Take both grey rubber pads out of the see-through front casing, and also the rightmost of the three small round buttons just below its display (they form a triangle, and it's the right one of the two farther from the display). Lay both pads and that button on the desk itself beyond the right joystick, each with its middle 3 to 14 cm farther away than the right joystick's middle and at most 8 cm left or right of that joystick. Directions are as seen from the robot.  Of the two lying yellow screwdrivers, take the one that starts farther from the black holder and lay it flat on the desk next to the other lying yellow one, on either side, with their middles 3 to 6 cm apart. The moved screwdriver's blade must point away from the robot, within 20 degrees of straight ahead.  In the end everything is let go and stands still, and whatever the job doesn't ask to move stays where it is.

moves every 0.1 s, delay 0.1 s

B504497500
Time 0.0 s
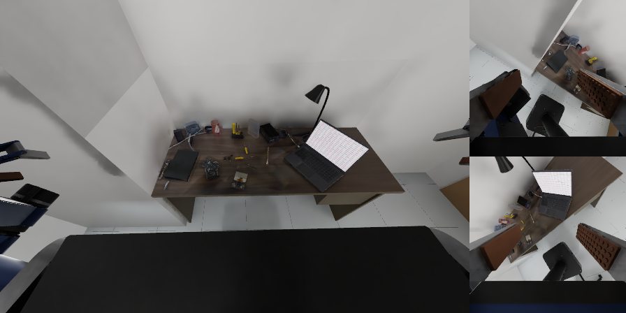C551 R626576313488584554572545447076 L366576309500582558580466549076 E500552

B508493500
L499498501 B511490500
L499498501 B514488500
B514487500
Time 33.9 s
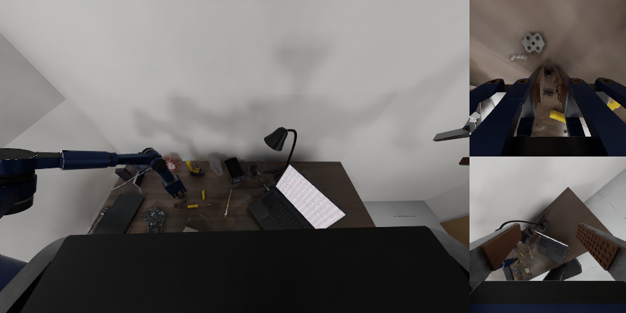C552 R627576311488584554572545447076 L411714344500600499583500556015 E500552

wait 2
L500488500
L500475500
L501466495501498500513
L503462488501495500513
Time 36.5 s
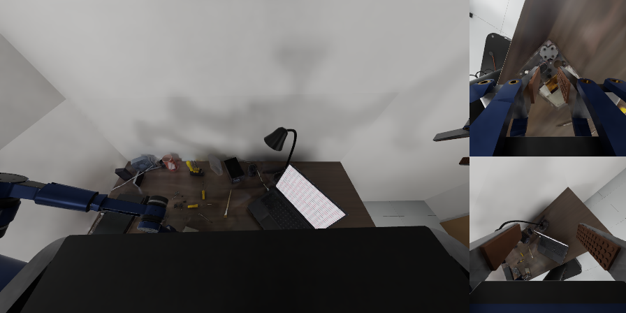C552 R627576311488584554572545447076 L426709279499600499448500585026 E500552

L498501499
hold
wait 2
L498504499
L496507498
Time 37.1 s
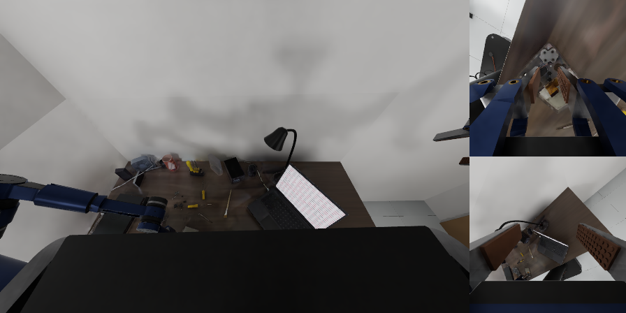C552 R627576311488584554572545447076 L425710279499600500448500585026 E500552

L496506497
L496504498
L497503499
L499502499
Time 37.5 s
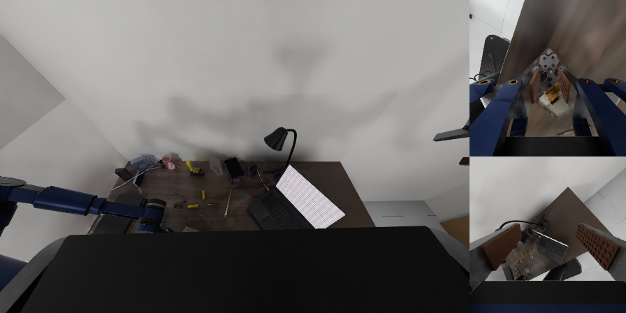C552 R627576311488584554572545447076 L423712278499600499448500585026 E500552

L500501499500499500495
L500500500500499500495
L500500500500500500495
L500500500500500500495
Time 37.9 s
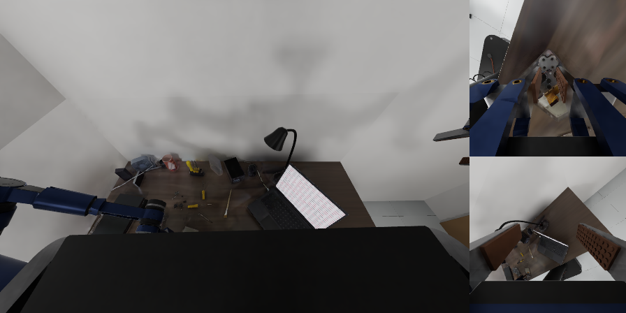C552 R627576311488584554572545447076 L423713278499600500447500585022 E500552

L500500500500500500495
L500500500500500500495
L500498500500500500508
L501496500
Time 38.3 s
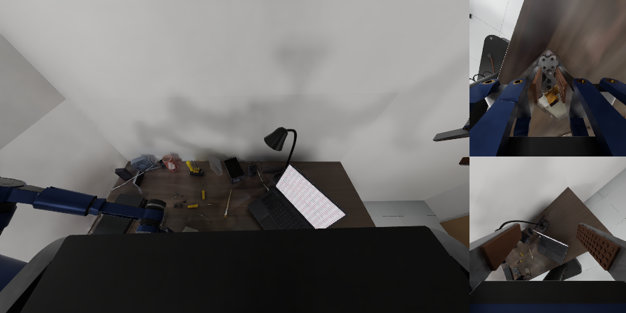C552 R627576311488584554572545447076 L423713278499600500447500585021 E500552

L501493500
L501489500
L500486500
L500484500
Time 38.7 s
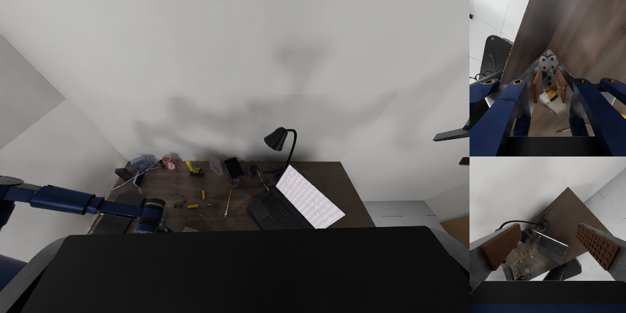C552 R627576311488584554572545447076 L423708277499600500447500585021 E500552

L500488501
L500493501
L500496500
hold
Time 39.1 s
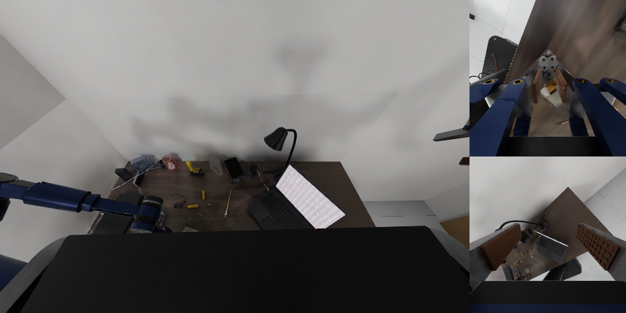C552 R627576311488584554572545447076 L423705277499600500447500585021 E500552

hold
hold
L500492509
L500483519
L500484535501502500500
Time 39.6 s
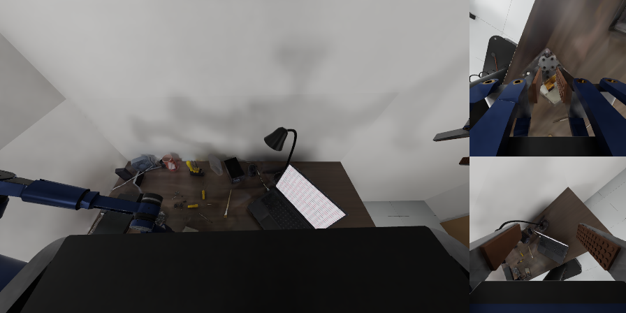C552 R627576311488584554572545447076 L423701281499600499447500585021 E500552

L501487547501503500500
L501493553500504500500
L501498555500505500500
L501500555501504500500
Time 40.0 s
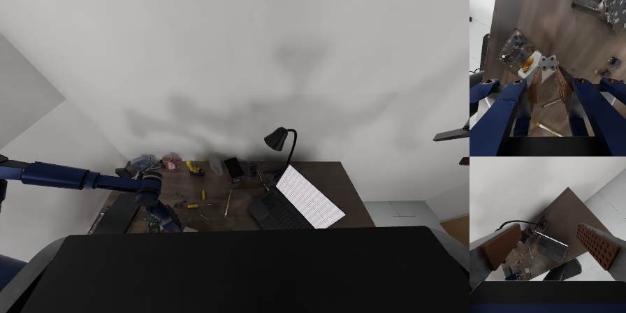C552 R627576311488584554572545447076 L424698302500600499453501588021 E500552

L501500554501505500500
L501500553500505500500
L501500554500504500500
L501500554501504500500
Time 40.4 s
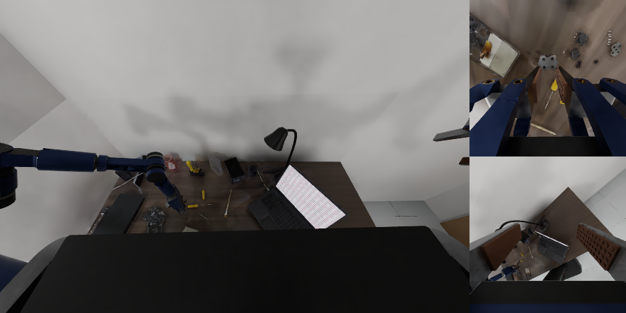C552 R627576311488584554572545447076 L423698325500600499461501592021 E500552

L502500553501505500500
L502510547500505500500
L502520542500504500500
L501528524
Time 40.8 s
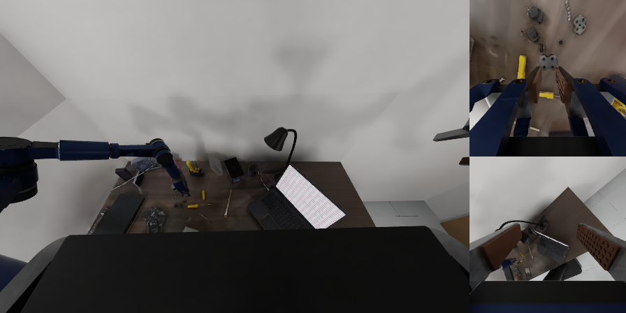C552 R627576311488584554572545447076 L423704348500600500468500595021 E500552

L501532508
L501524501
L501515499
L500508500
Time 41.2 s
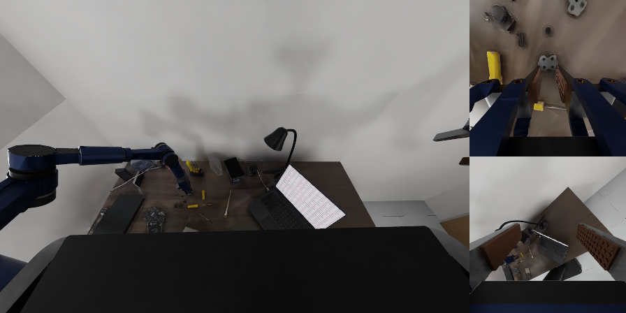C552 R627576311488584554572545447076 L424712349500600500468500595021 E500552

L500505499
L500502500
hold
hold
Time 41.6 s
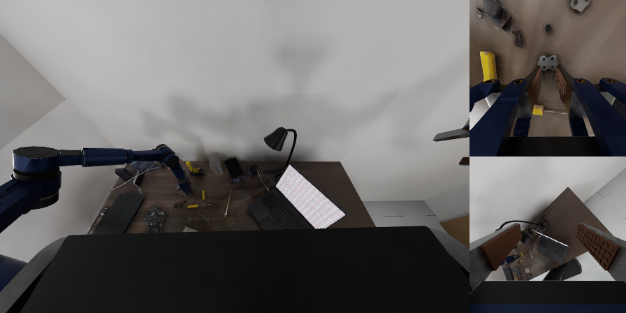C552 R627576311488584554572545447076 L424714349500600500468500595021 E500552

hold
L500500500500500500514
L500500500500500500508
hold
hold
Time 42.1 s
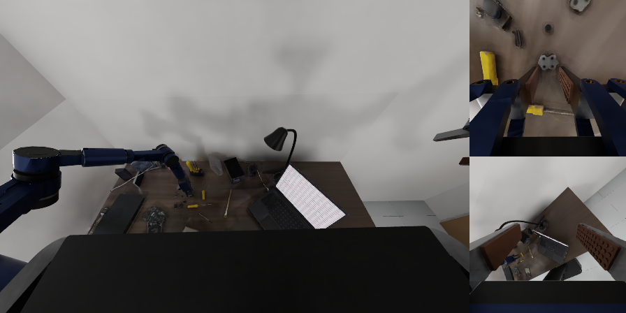C552 R627576311488584554572545447076 L424714349500600500468500595030 E500552

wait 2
L500486500
L500472500
L505463491500503500500
L509458480500505500500
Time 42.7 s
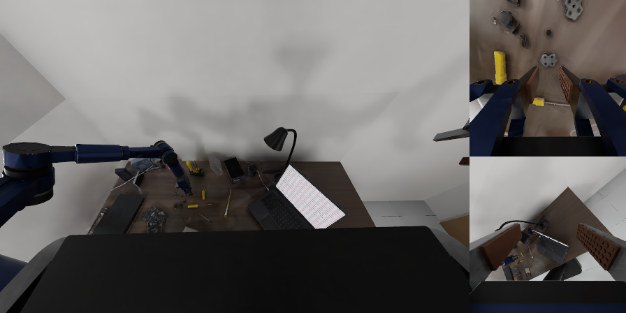C552 R627576311488584554572545447076 L426702345500600499470501596030 E500552

L514473469501509500500
L519489459501512500500
L515495466500509500500
L511497477500507500500
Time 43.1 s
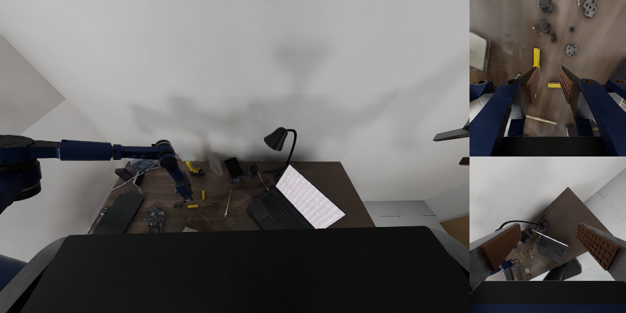C552 R627576311488584554572545447076 L433696332500600500484500599030 E500552

L506499487500504500500
L503500494
L501500498
hold
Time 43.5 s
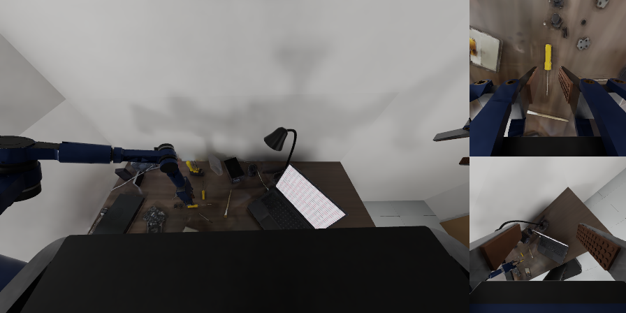C552 R627576311488584554572545447076 L434696329500600500487500599030 E500552

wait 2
L500513500500501500500
L500526501500503500500
L500531499
L501533498499501500500
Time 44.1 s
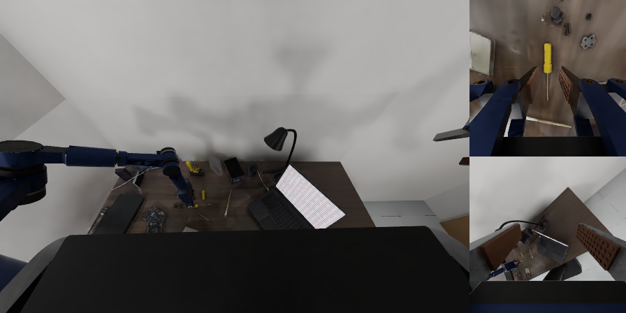C552 R627576311488584554572545447076 L434707329500600500489500599030 E500552

L501525498
L500515499
L500508499
L500505499
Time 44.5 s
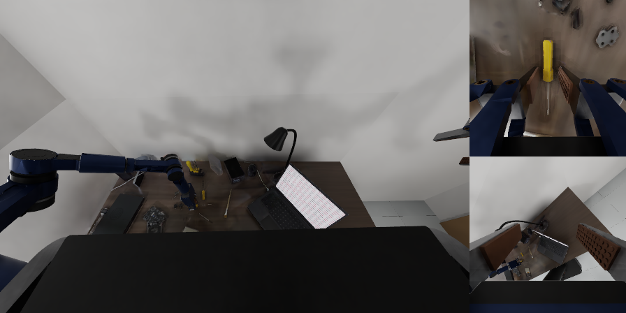C552 R627576311488584554572545447076 L434712329500600499490501599029 E500552

L500503500500501500495
L500500500500501500495
L500499500500500500495
L500500500500500500495
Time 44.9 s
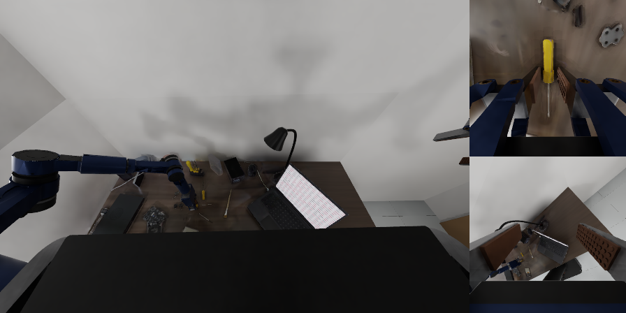C552 R627576311488584554572545447076 L434713329500600499490501600024 E500552

L500500500500500500495
L500500500500500500495
L500500500500500500495
L500500500500500500495
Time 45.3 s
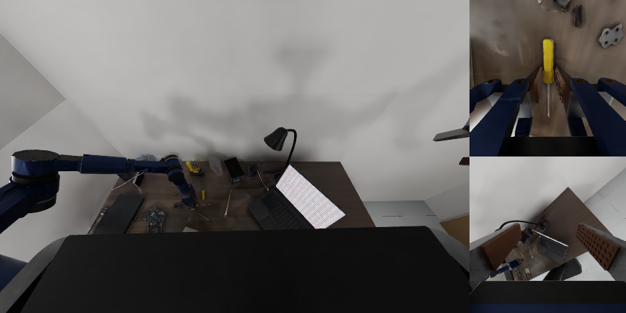C552 R627576311488584554572545447076 L434713329500600499490501600017 E500552

L500500500500500500495
L500500500500500500495
L500500500500500500495
L500497500500500500507
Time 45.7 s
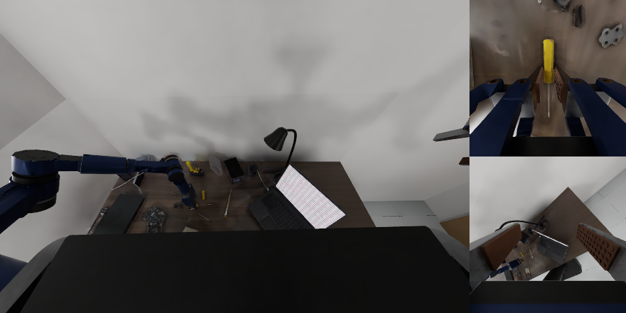C552 R627576311488584554572545447076 L434713329500600499490501600016 E500552

L501494500
L500484500
L500475500
L500476501
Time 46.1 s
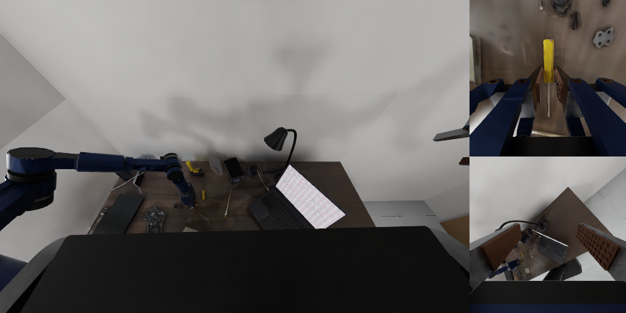C552 R627576311488584554572545447076 L434706328499600499491501600016 E500552

L500479501
L500487501
L500495501
L500498500
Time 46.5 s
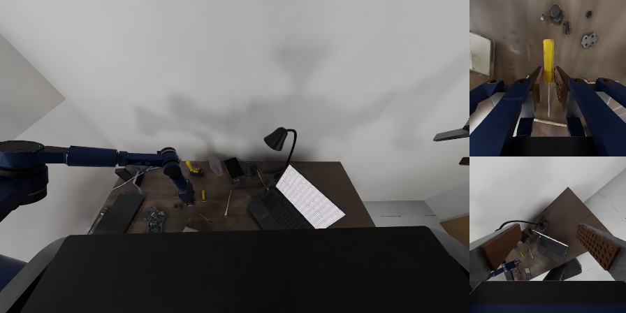C552 R627576311488584554572545447076 L434701329500600499491500600016 E500552

hold
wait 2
L503500503500493500500
L506500506500486500500
L509500510500480500500
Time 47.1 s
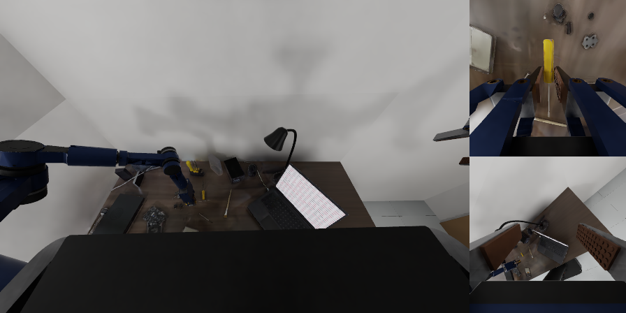C552 R627576311488584554572545447076 L435701330500600499480501598016 E500552

L511500512500474500500
L513500513500473500500
L513500513500473500500
L513500513501472500500
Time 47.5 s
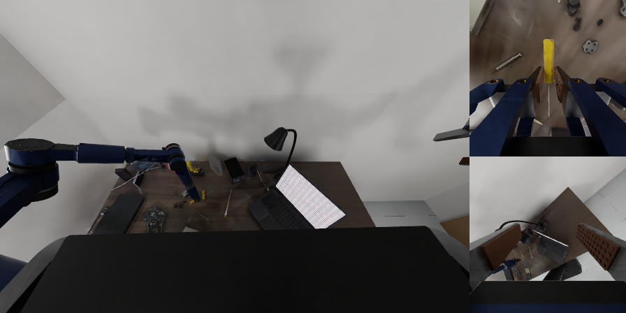C552 R627576311488584554572545447076 L440701335500600499441500580016 E500552

L513500513501473500500
L514500512500473500500
L513500513500472500500
L513500513500473500500
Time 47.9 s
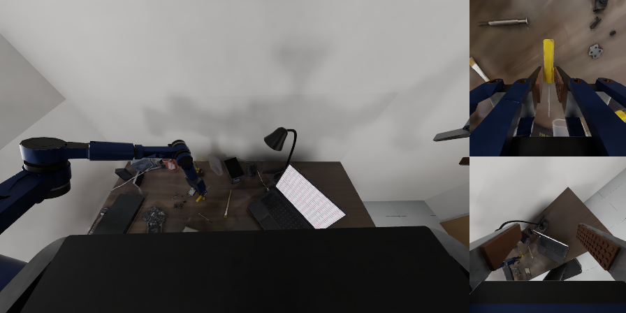C552 R627576311488584554572545447076 L445701341500600500412500547016 E500552

L513500513500473500500
L514500512500472500500
L513501512500472500500
L511504510500475500500
